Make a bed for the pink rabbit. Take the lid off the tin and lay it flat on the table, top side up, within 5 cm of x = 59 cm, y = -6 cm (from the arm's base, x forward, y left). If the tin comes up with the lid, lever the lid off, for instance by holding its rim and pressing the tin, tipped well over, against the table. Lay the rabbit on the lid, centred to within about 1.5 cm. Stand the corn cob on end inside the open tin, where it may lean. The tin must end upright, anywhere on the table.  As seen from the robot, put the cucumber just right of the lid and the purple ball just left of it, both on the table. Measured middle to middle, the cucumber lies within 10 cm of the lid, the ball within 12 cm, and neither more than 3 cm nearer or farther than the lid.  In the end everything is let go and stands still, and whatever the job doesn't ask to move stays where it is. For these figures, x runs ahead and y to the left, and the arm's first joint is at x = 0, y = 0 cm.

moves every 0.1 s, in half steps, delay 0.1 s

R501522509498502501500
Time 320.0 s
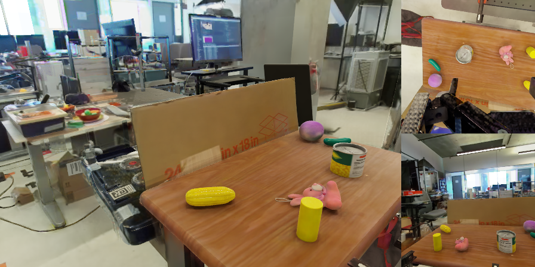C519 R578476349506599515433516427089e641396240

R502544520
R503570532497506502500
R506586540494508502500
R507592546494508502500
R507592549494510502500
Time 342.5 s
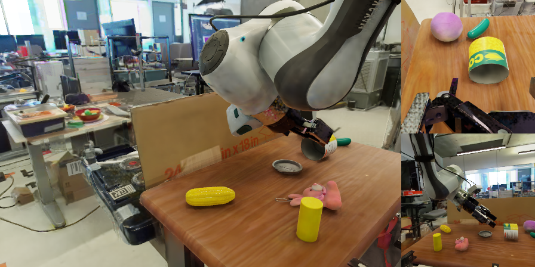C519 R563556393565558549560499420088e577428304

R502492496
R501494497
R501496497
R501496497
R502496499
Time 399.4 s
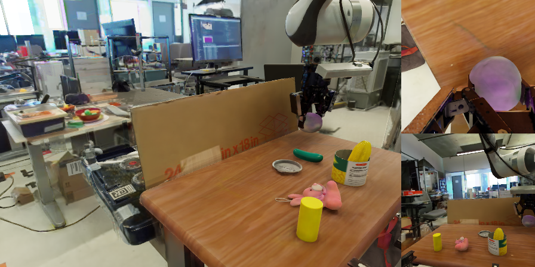C519 R576559429498600501405499468052e597438325

R442484402
R464496423
R467498428
R467496431
R458494425499504496490
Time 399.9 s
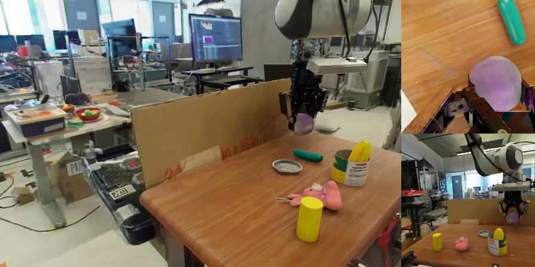C519 R566558415499600500406499465052e593430318

R465492439
R460492435
R457492435502502499490
R453494428
R463494440
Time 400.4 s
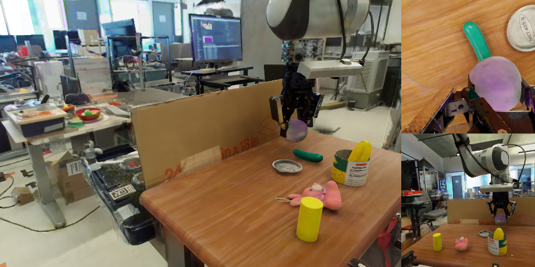C519 R556559402499600499407499464052e589425312

R462492438
R460492435
R454492430501502497490
R463492443
R460492442
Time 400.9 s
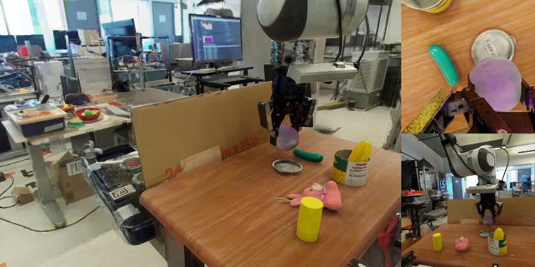C519 R547559390499600499407499463052e587421306

R458492439
R453494433
R464494445
R462500446503504498490
R465504449
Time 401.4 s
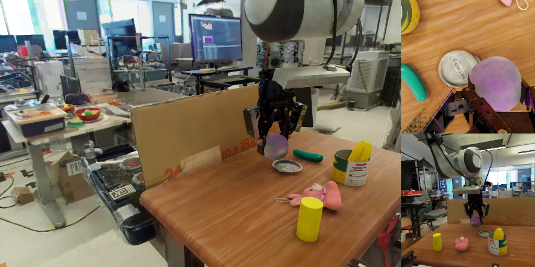C519 R538559379499600499407499462052e584419301

R466506451
R473506461
R486514476
R496520491
R504524502
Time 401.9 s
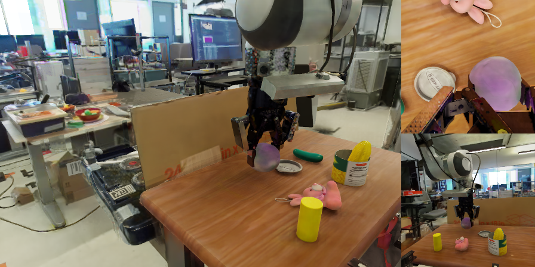C519 R532561371499600499408499462052e582419299

R505526507
R501530509
R498526508
R498526508
R497526509
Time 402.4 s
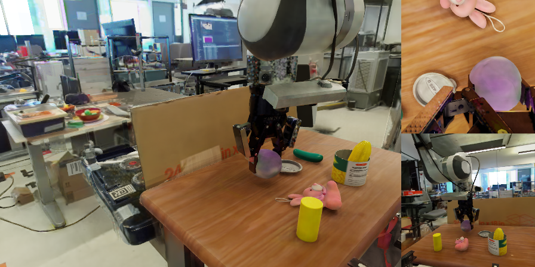C519 R533564371500600500408500462052e581420299

R497526509
R495524511
R495518511
R495514513
R495510513
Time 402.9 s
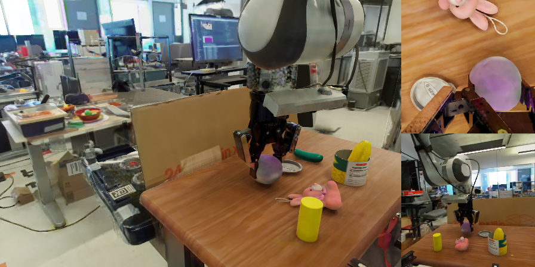C519 R533567370500600500408500461052e580421300

R495510513
R494510512
R494508512
R492508510
R496504508
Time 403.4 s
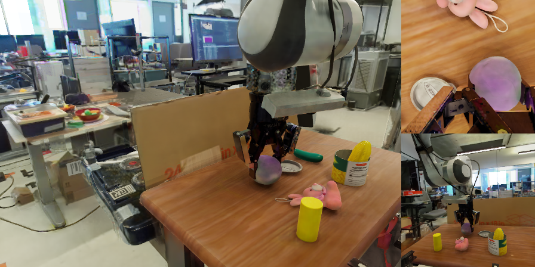C519 R533568371500600500407500464052e580422301

R498502504
hold
hold
hold
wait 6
R501498497499498498532
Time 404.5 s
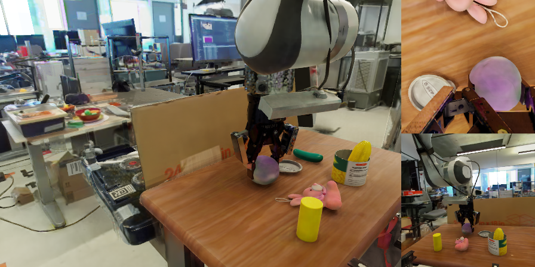C519 R532568372500600501407500464052e580423301

R501498497499498498532
R501498497499498498532
R502498499500498500524
R502498499500498500515
R502498499500498500506
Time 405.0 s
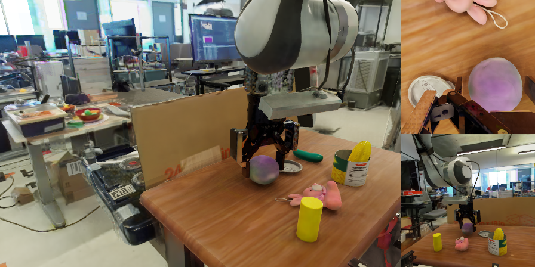C519 R532568372500600500407500464082e580423301

hold
hold
hold
hold
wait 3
R502476499500492500500
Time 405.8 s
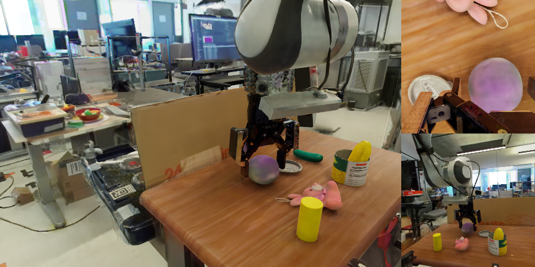C519 R532568372500600500407500463084e580422301

R502456499500484500500
R510438490500470500488
R519430482498462501488
R532440468498456501491
R539454458498454501500
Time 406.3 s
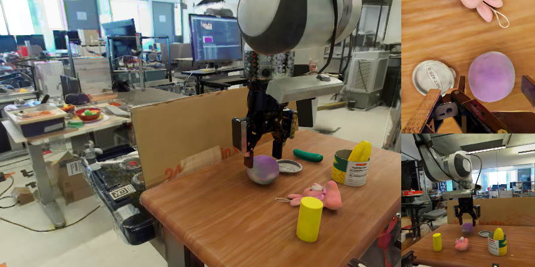C519 R533561372500600501414501449072e583418299

R546470451500452500500
R547482445500450500500
R547488445501450502500
R545490449502450503500
R545490452502452503500
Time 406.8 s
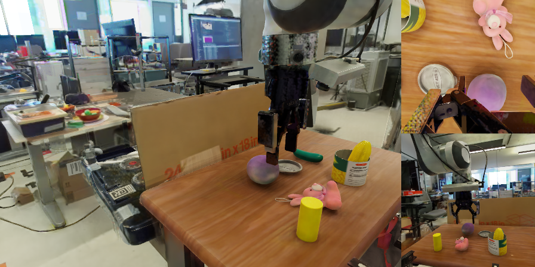C519 R541556363502600499437500422072e591411295

R544488455502452503500
R532490468503466505500
R528490471503470505500
R525490476505472504500
R523492477505472504500
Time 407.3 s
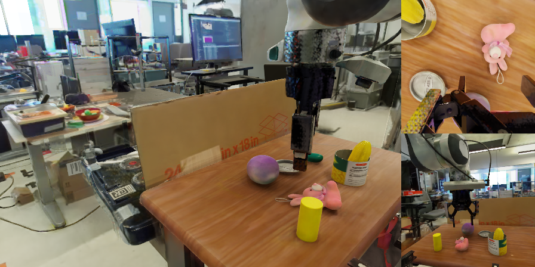C519 R547555356502600498458499409072e596406292

R518494480505478504500
R516494484503482505500
R513494486503484505500
R514494488505484504500
R512494489505486504500
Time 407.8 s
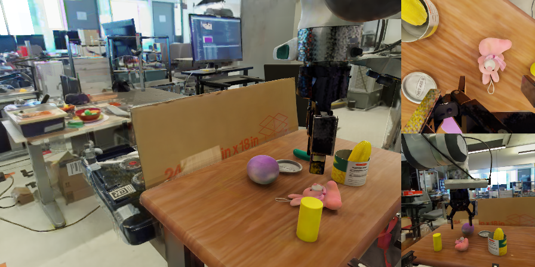C519 R551554353502600498471499404072e599404290

R514494488505486504500
R509496492503490505500
R505496497503494505500
hold
R499498503
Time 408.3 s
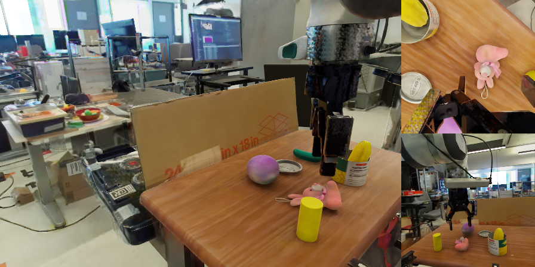C519 R553554351502600498478499403072e601403289

R498498504
hold
hold
hold
hold
